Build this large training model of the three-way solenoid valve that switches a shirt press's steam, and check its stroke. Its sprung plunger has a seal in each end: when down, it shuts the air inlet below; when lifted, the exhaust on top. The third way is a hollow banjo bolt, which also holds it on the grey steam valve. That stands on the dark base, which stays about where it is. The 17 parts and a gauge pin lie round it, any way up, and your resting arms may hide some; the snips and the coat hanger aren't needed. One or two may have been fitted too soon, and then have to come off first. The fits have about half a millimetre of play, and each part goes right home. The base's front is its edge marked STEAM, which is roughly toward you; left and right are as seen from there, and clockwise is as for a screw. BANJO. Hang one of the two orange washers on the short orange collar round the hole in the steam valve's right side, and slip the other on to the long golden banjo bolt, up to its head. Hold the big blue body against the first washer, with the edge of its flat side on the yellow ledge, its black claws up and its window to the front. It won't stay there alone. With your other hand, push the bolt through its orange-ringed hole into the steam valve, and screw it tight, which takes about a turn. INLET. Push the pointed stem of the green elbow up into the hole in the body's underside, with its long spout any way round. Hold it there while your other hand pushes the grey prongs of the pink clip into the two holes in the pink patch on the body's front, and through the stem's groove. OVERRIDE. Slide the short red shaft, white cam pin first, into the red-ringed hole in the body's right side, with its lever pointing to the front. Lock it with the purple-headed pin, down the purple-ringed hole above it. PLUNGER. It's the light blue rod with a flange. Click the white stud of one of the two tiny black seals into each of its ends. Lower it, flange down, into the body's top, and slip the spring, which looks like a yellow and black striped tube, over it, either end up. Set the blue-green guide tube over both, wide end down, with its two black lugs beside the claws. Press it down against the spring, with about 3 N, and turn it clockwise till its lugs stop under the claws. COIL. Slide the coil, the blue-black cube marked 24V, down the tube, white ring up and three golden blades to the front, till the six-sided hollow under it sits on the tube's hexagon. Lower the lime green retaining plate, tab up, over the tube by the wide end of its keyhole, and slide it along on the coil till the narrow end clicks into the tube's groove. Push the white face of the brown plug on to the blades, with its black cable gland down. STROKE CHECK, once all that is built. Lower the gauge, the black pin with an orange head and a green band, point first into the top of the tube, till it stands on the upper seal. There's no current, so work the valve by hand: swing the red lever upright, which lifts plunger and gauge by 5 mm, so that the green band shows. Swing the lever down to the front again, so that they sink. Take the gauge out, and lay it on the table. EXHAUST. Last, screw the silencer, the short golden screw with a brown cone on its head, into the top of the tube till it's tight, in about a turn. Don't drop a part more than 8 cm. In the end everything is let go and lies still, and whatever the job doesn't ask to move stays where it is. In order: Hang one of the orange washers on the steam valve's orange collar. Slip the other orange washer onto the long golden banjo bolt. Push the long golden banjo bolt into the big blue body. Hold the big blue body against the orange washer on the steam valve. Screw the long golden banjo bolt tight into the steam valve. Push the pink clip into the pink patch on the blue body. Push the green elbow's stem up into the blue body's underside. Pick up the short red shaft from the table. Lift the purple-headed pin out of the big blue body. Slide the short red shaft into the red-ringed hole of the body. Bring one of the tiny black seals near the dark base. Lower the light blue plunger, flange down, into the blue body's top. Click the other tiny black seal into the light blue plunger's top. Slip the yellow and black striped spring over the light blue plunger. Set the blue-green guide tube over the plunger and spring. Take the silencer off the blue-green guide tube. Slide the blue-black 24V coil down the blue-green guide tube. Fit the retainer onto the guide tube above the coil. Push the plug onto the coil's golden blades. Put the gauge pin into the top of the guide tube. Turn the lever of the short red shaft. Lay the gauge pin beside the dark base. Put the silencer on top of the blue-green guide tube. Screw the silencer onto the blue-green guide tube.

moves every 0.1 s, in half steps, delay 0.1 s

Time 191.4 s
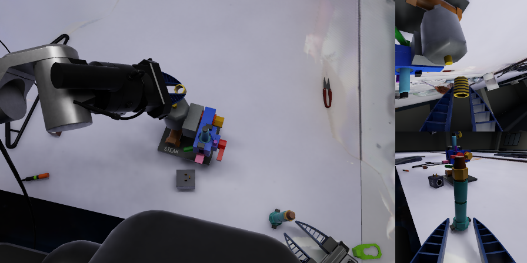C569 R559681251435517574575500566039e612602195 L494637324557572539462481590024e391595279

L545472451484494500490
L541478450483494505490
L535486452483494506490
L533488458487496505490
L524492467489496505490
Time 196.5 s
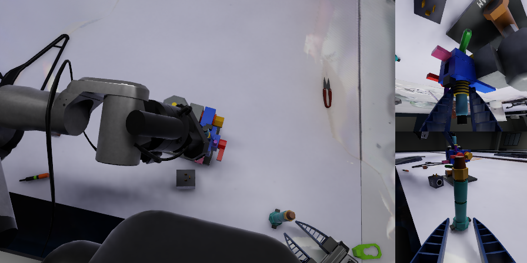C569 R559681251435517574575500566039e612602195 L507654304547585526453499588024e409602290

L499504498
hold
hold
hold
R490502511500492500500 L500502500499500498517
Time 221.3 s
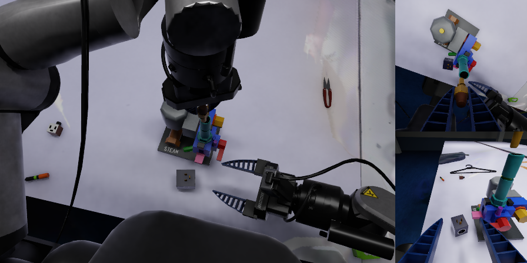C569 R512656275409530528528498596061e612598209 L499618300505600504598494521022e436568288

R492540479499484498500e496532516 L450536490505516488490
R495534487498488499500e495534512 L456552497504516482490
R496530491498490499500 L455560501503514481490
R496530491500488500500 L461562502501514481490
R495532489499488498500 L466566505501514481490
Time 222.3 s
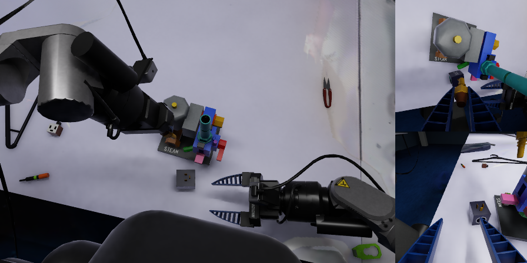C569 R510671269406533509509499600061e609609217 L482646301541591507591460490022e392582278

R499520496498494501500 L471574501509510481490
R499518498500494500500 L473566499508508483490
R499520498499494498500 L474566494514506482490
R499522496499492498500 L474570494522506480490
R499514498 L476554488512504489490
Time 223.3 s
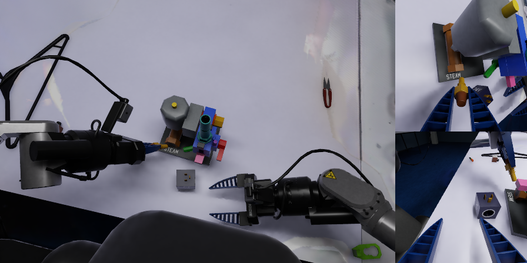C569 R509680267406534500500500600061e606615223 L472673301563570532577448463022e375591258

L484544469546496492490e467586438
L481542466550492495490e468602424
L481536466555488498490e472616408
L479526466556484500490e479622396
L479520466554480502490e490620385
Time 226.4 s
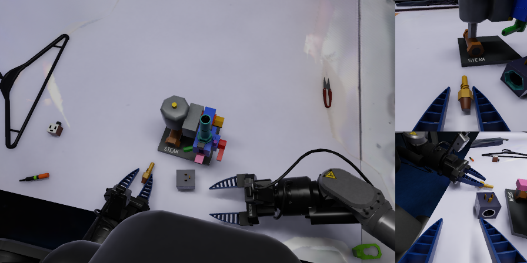C569 R509680267406535499500500600061e606615223 L463689288537532587592500461038e380637215

L493492481
L485490460
L478484446498504499500
L486490454494520500500
L497494472492534502500
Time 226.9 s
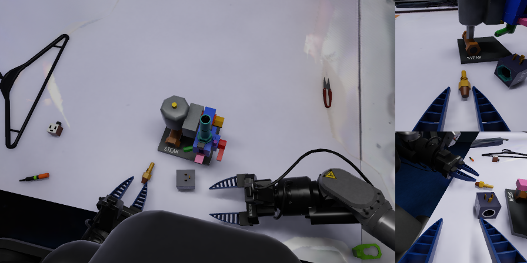C569 R509680267406535499500500600061e606615223 L460686279543532584590498456038e376629216

L507490486493538504524
L514488492495540505524
L520486497497540505512
L523486502500538506500e488448549
L528486505500538506500e493456545
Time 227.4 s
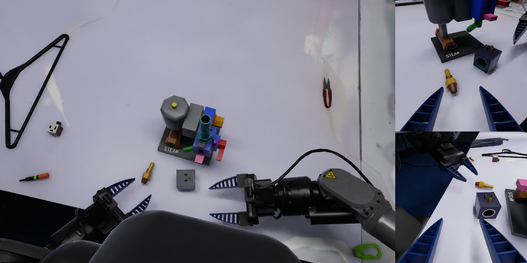C569 R509680267406535499500500600061e606615223 L465684277568539562568499427061e369613231

L529488509499538504500
L532488512502540506500
L531490517502540508500
L532492519502538508500
L530494521502536508500
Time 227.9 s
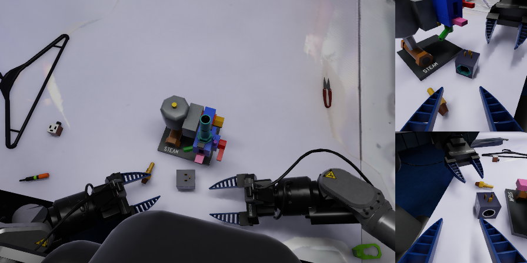C569 R509680267406535499500500600061e606615223 L473682278584544533537499407061e369604243

L519496516503522505500
L514498515503520505500
L517502508497524505500
L517498516503526505500
L509500510503514503500
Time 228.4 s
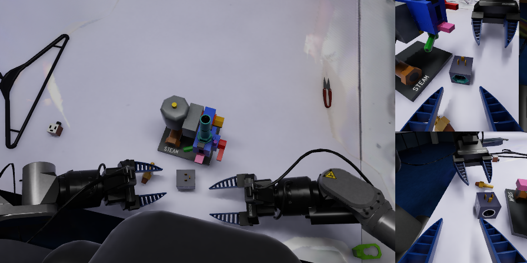C569 R509680267406535499500500600061e606615223 L478681281587547514516499401061e373601255

L506502509503510503500
L509504504499512504500
L512502507501514502500
L512502505501514502500
L510504506499514504500
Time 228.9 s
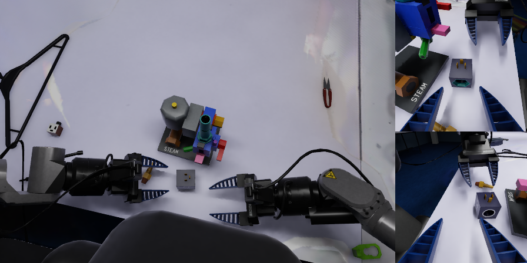C569 R509680267406535499500500600061e606615223 L480682282587550505506500400061e377598263

L510502506501510502500
L505502503
hold
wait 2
L518512499
L535522499
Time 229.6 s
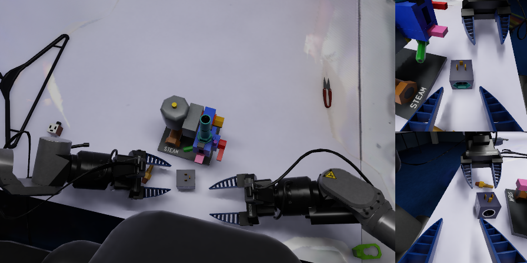C569 R509680267406535499500500600061e606615223 L483683283586551501501500400061e380599267

L543522499
L539522500
L537520501
L535520501
L535518501
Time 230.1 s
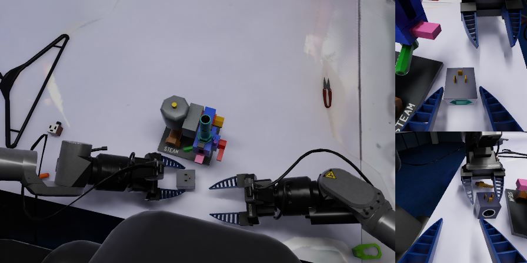C569 R509680267406535499500500600061e606615223 L493689283586551501501500400061e384608271

L535518501
L523512500
L512506499
L504502501500500500460
L502500501500500500460
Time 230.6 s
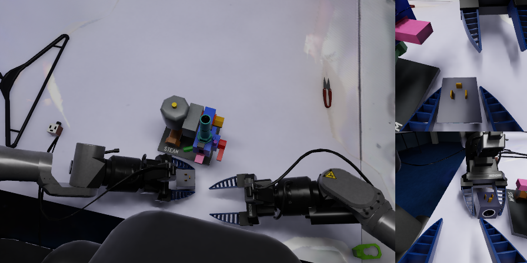C569 R509680267406535499500500600061e606615223 L498692283586550501501500400047e387614272

L501500502500500500460
L501500502500500500460
L500500500500500500460
L500500500500500500460
L497476495498502499490
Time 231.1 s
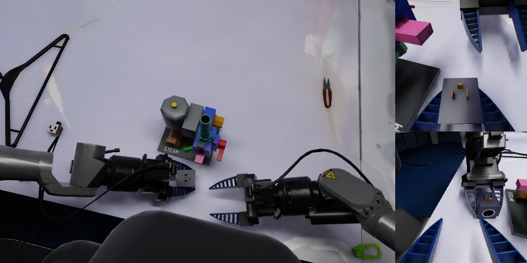C569 R509680267406535499500500600061e606615223 L498692283586550501501500400046e386612272

L495450489497506497490
L485454467499506498490
L474472447499504498490
L471484444
L479502460500500500490
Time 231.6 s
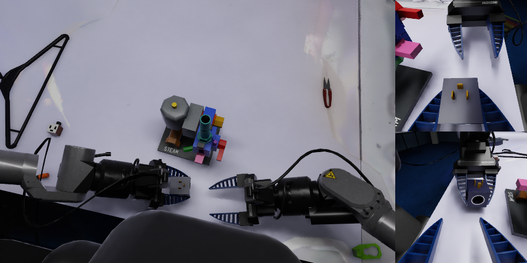C569 R509680267406535499500500600061e606615223 L493683274587549497497499400046e382608269

L486518471501496502490
L488520476
L492514477500496500490
L495512483
L496510485500498500490
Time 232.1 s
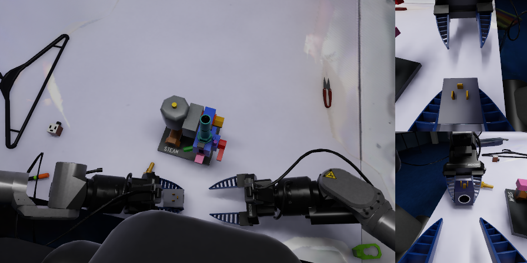C569 R509680267406535499500500600061e606615223 L490688268586550500500500400046e378611262

L498506492
L501504496
L502506499
L500512500
L499508498
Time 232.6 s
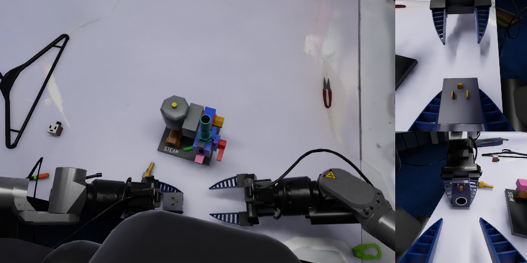C569 R509680267406535499500500600061e606615223 L490690267586551501501500400046e377614260

L501506498
L502506499
hold
hold
hold
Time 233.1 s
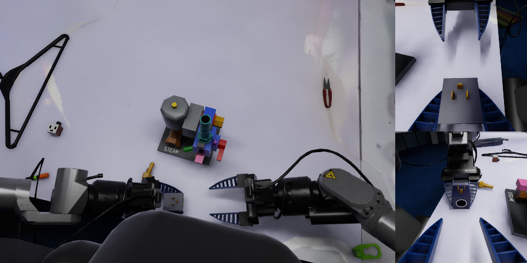C569 R509680267406535499500500600061e606615223 L490691267586551501501500400046e378615260

hold
L499500498500500500517
L499500498500500500517
L500498500500500500515
hold
hold
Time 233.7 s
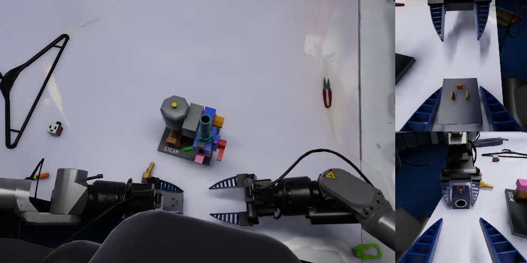C569 R509680267406535499500500600061e605616223 L490691267586550500501500400063e377614260

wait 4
R480506501 L490494501
R459512502 L482490501
R460510498 L461478500
R475506498 L444468498
R489504499 L461482500
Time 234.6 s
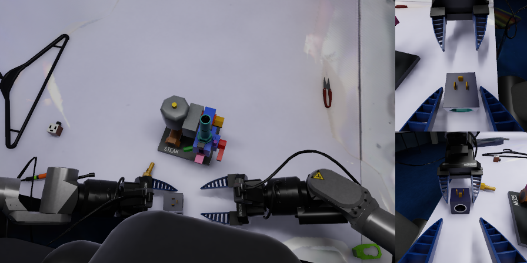C569 R503682268406535500500500600061e604618225 L482687267587550501501500400063e375607259

R489504499 L460488496497496497500
R485506500 L445482494493492489500
R487504499 L449494495495494495500
R487504499 L451506501494486491481
R485504500 L447510503492480486481
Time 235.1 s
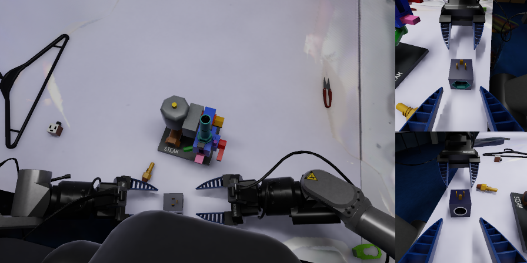C569 R500683268406535500500500600061e603620226 L472683267590543505507496400054e372598254

R487502499 L451518501491482490490
R491502498499502498500 L462510504496486493500
R493504498 L468506504498488494500
R495502497 L470506506499490496500
R496502501 L474504505499490498500
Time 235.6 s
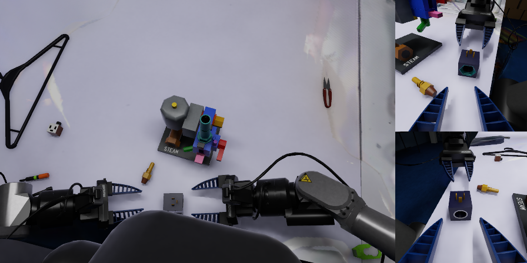C569 R498684268406535500501501600061e602620227 L462685269592536515519491402044e371599251

R496502499 L480504503499492498500
R496502499 L484504500499494498500
L486504502
R498500501 L486504502499496498500
R498502501 L486502502499494498500
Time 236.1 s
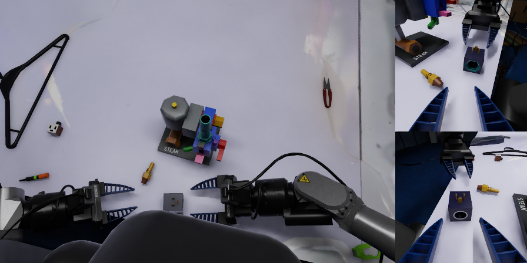C569 R497684268406535500501501600061e602621228 L458685270592534520524491403044e371599250

R496502499 L487504499499494498500
L493504498
L498504499
hold
hold
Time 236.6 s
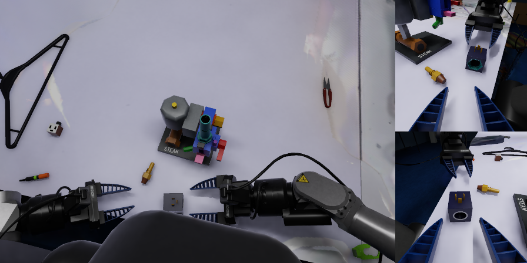C569 R497684268406535500501501600061e601622228 L457685270591534522527491404044e370600248

R481508499 L494502502499490498500
R463514499501500502500 L488502503499480498500
R456516497 L470500506499472498500
R460516498 L454498514499466496500
R467514498 L439502518498468499500
R469512500 L433502520498472501500
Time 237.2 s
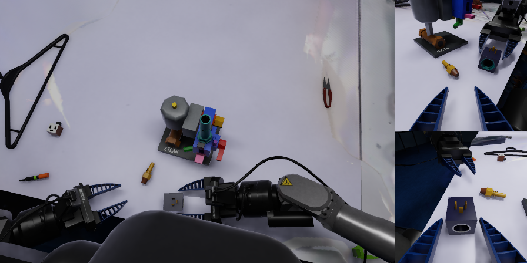C569 R487688267406534500501500600061e598626231 L447685274584531545550490414044e369600245

R478510502 L441502518500476500500
R488506501 L441504518498478501500
R494504502 L435504521498478501500
R496504501 L431502522499478502500
R498502501500500500460 L432504524499480502500
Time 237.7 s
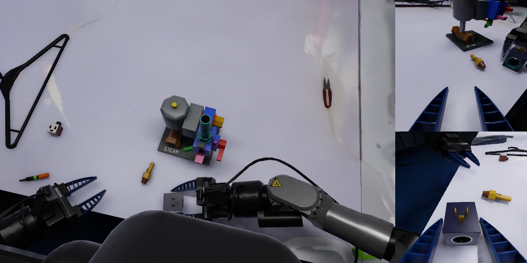C569 R483689267406534500500500600061e595628233 L431685280572532562567490427044e368599243

R501502502500500500460 L430504526499480502500
R501502502500500500460 L431502528501478502500
R502502501500500500460 L434502532501478502500
R502502501500500500460 L436504533499480504500
R502502501500500500460 L436502533501480504500
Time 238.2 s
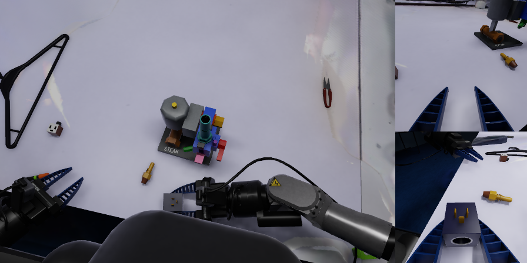C569 R483689267406534500500500600046e595628233 L414685288558533574580490441044e368597242

L437502537501478504500
L440504539501478504500
L440502540501478504500
R509476502505500495490 L452504537501480504500
R515452502510498491490 L466504536501482504500
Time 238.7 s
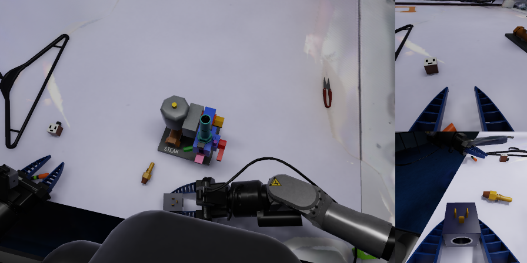C569 R484688268407536501501500600046e596624234 L398686298541535585591493459044e368597242

R521432501520494489490 L473504532501484504500
R529432499525494483490 L479502530501486504500
R524444498521494486490 L485502522501490502500
R522442498519492487490e520426497 L494502518502494501500
R527436499522494482490 L498504515502494501500
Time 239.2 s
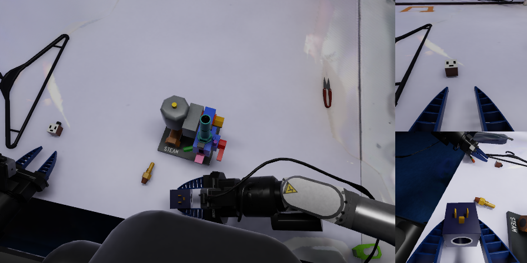C569 R491674268412547504496483598046e603605235 L392687305530535589595497469044e368597243

R521442501521494486490 L499502513
R520442499521492484490 L499502513500496500500
R525438502522492480490 L498502515501494502500
R519442503521492484490e505434480 L502502514
R521444501519492485490e506446474 L502502514502494499500
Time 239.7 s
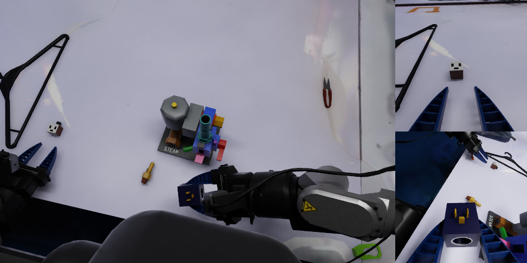C569 R497660270420559510487467593046e605585232 L392688308525535590596498474044e369598243

R523436502522490482490 L498502515501492502500
R518446504519492485490 L501502512
R516446506518492483490 L500502515502496501500e498506492
R520436507521490478490 L498502517502494501500e498510492
R514446507518490483490 L496504509
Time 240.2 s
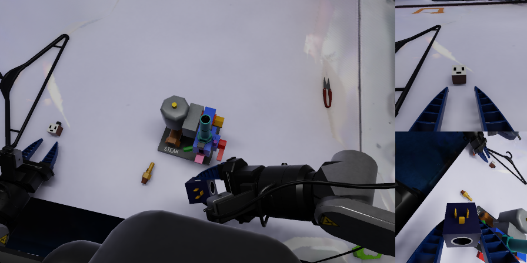C569 R503646271430570515474455586046e605573226 L391689312520534592598500479044e368600243

R514448507518490483490
R519440509521488476490
R511452510516492483490
R509452512516492483490
R518444512518488475490
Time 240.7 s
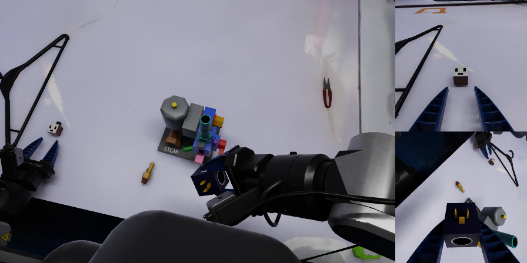C569 R508634273442579520460450577046e603566224 L391689312519534592598500480044e368600242

R514434521523484471490
R510438522523484469490e479484530
R507444525519484468490e473488546
R503450526517482471490
R499458529515482469490
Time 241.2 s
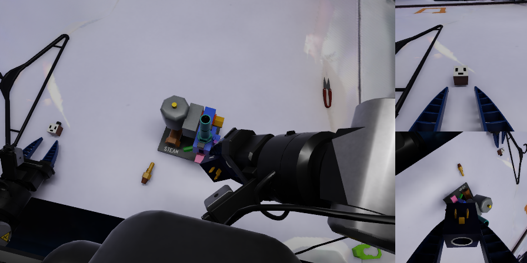C569 R512620280462588528436453561046e596560231 L391689312519534592598500480044e368600242

R498464532514482467490
R493472537512482468490e444488564
R494482539510482466490e441492565
R485494539506482467490
R484498543505482465490
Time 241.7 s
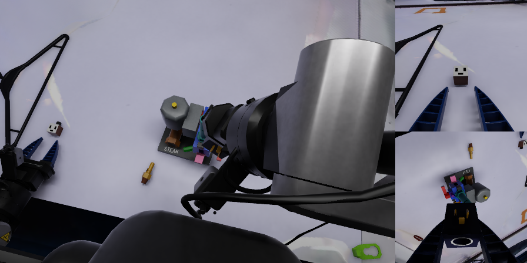C569 R511614290485593533416471545046e582556245 L391689312519534592598500480044e368600242

R481510544504482466490
R480516542503486470490
R485516531501490479490
R489516521500492485490
R492516519501494487490
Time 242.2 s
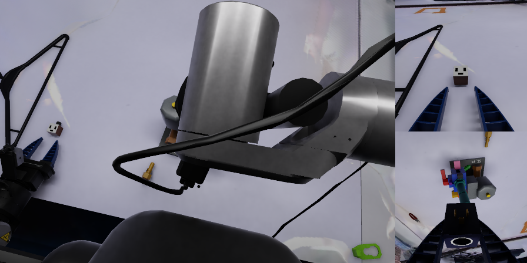C569 R508618300502594534407490535046e567554254 L391689312519534592598500480044e368600242

R493516514499496490490
R495512512500496492490
R496510509500496492490
R496508507500498494490e479490499
R498506509500498494490
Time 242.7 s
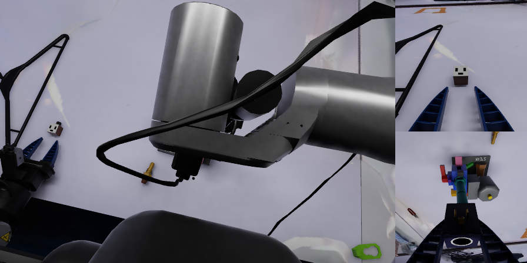C569 R506621303508594533405496532046e561554257 L391689312519534592598500480044e368600242

R498506507500496494490
R496508507498498494490
R497506505
hold
hold
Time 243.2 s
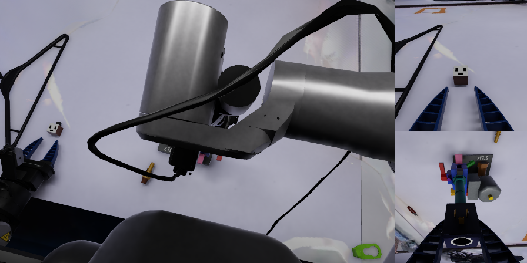C569 R505622305510594533405499531046e558554257 L391689312519534592598500480044e368600242

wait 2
R499504498
R499508498501498498490
R499510498
R498510499
R500510500
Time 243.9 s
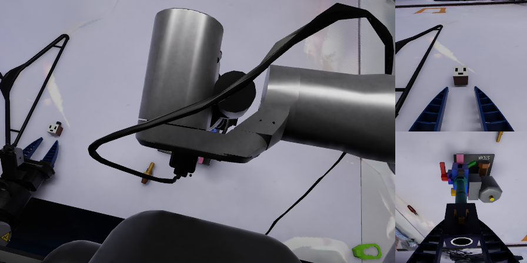C569 R505624305511594534405500530046e558554258 L391689312519534592598500480044e368600242

R499510498
R499510498
R500510500
R500512500
R499512498
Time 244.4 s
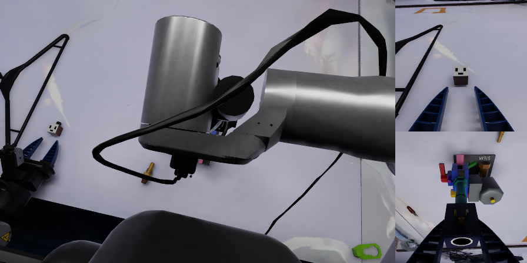C569 R506626305511594534405500530046e558555258 L391689312519534592598500480044e368600242

R499514498
R499514498
R499514498
R500514500
R500514500
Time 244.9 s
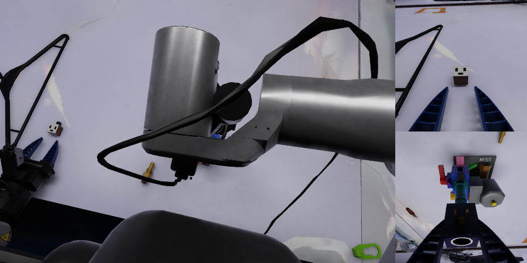C569 R506629305511594534405500530046e558556259 L391689312519534592598500480044e368600242

R500514500
R499514498
R499514498
R498514499
R500516500
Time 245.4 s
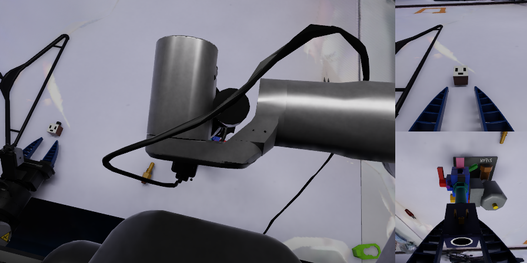C569 R505632305511594534405500530046e558557260 L391689312519534592598500480044e368600242

R500516500
R499514498
R499514498
R499514498
R499514498
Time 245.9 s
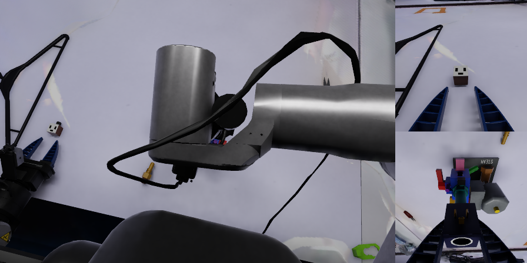C569 R506635305511594534405500530046e558559260 L391689312519534592598500480044e368600242

R500514500
R500516500
R499516498
R499516498
R499514498
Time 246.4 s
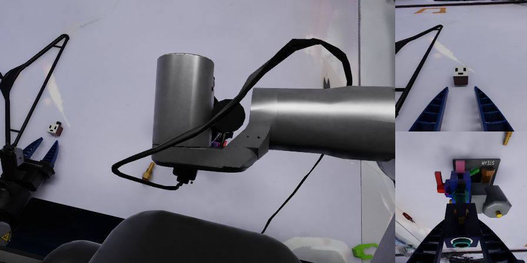C569 R506639305511594534405500530046e558560261 L391689312519534592598500480044e368600242

R499514498
R500514500
R500516500
R499514498
R499514498
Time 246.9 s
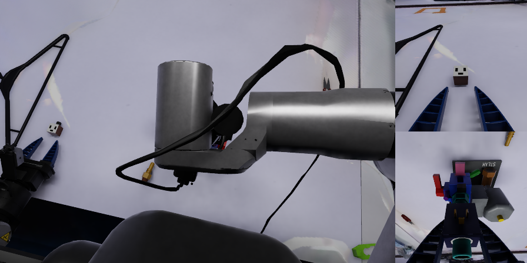C569 R506642305511594534405500530046e558561262 L391689312519534592598500480044e368600242

R500514500
R500516500
R499516498
R499514498
R500510500
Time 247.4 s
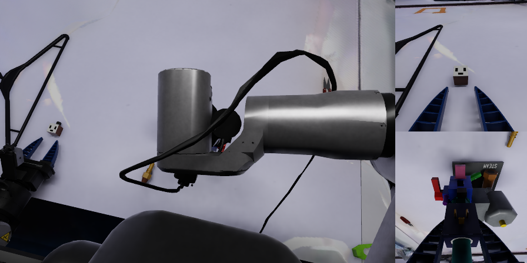C569 R506645305511594534405500530046e558563263 L391689312519534592598500480044e368600242

R500508500
R500508500
R500510500
R500510500
R500506500
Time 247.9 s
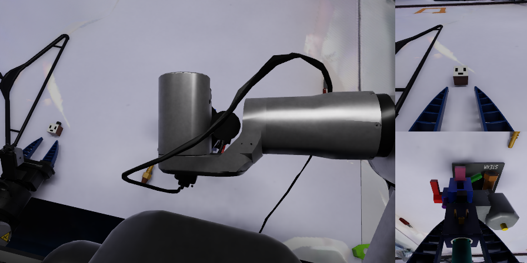C569 R506647305511594533405500530046e558563263 L391689312519534592598500480044e368600242

hold
hold
hold
R500502500501500502517
R500502500501500502517
R499500498500500500514
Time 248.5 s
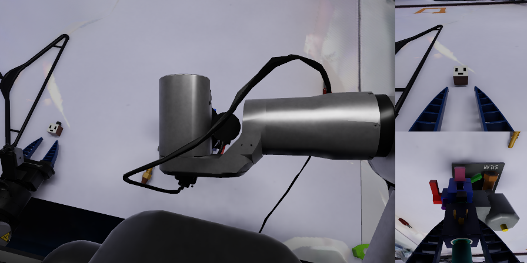C569 R505648305510594534405500530060e558564263 L391689312519534592598500480044e368600242

hold
hold
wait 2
R499490496
R498480492
R495454487
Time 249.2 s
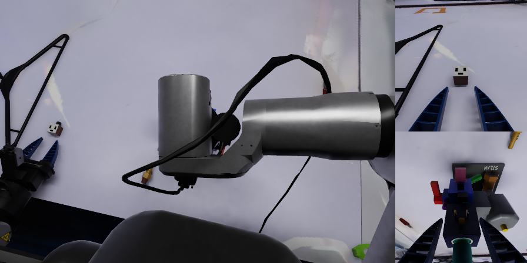C569 R505646304511594533405500530062e558562262 L391689312519534592598500480044e368600242

R492436479
R503444464498506507500
R517462448492512510500
R524472448492514510500
R533486454492514510470
